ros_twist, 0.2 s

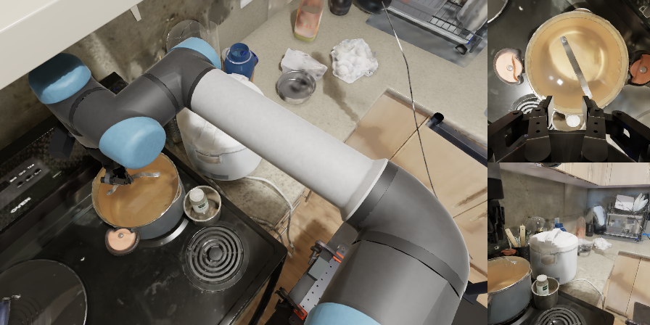R 644 163 272, 0 0 -100, 62 -79 0, 36. Camera 256 231 874, 30 -36 -88, -77 -64 0

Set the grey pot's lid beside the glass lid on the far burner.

twist: {linear: {x: 0.053, y: 0.008, z: -0.031}, angular: {x: 0.00, y: -0.01, z: 0.65}}
gripper: {position: 0.036}
